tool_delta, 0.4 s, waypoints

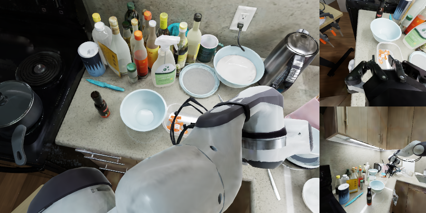R 122 686 247, -67 68 28, 25 -15 96, 44. Camera 805, 1 89 45, 100 -1 0

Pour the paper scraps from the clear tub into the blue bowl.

R473493539497498503501
